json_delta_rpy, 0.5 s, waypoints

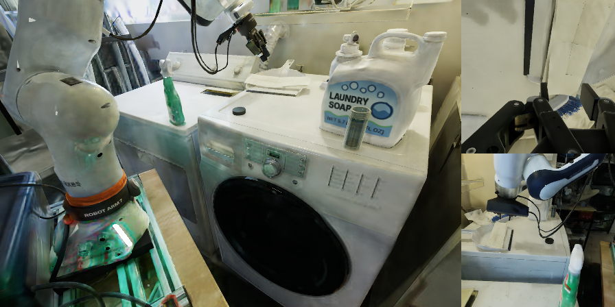R 688 306 150, 43 -31 -85, 79 58 19, 40. Camera 86 -482 342, 38 74 -56, 86 -50 -8

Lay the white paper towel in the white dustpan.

{"arm": {"position": {"x": -23.7, "y": -1.6, "z": 41.8}, "rotation": {"roll": 2.4, "pitch": 7.6, "yaw": 2.2}, "grip": 0.46}}
